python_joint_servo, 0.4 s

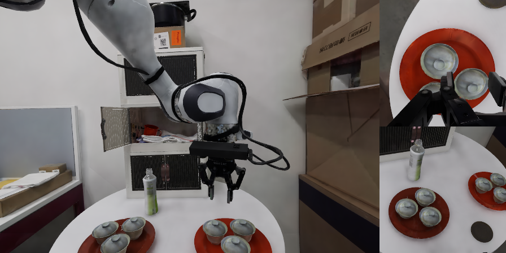R joints -6 15 -26 -123 11 136 -39, 482 -286 222, 1 2 -100, 1 100 2, 45. Camera 25 -382 459, 92 37 -6, 37 -93 -4
arm.servo_j([-0.106, 0.261, -0.452, -2.154, 0.195, 2.369, -0.677])
arm.gripper.move(0.045)

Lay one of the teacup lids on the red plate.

arm.servo_j([-0.166, 0.449, -0.410, -2.034, 0.278, 2.420, -0.766])
